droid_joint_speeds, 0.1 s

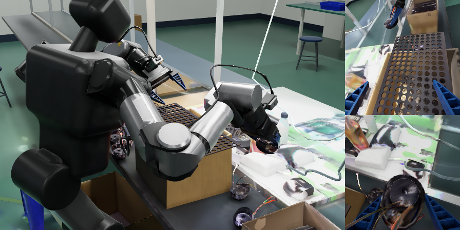R joints 26 -65 -47 -124 108 -67 98, 356 -475 277, 68 -2 -74, 0 -100 2, 66. L joints -54 41 -27 -116 -88 -62 -47, 336 -90 350, 2 -89 -45, -94 13 -31, 101. Camera -689 -1035 844, 68 63 -38, 68 -73 0

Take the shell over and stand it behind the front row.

[0.36, -0.61, -0.22, -0.19, -0.77, 0.45, -0.95, 0.76, 0.00, 0.00, 0.00, 0.00, 0.00, 0.00, 0.00, 0.00]
